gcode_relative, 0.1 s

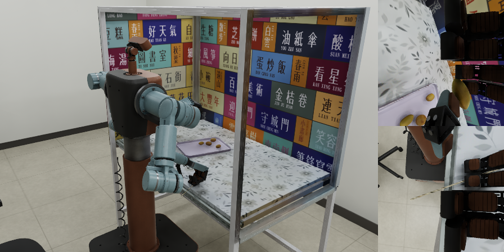R 134 -254 24, -47 10 -88, -81 36 47, 38, tips -73 -73 108, -78 -120 115, -56 -133 113, -14 -81 62, 5 -92 52. L 536 184 173, 48 -13 -87, 87 0 49, 13, tips -69 84 97, -73 117 109, -43 108 98, -12 83 62, 8 92 53. Camera -723 -1440 851, 56 76 -34, 81 -59 0

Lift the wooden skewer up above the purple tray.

T1 G91 G1 X-1.6 Y-0.3 Z0.0 A0.0 B0.0 C-0.7 S40.0
T2 G91 G1 X0.0 Y0.0 Z0.0 A0.0 B0.0 C0.0 S11.4
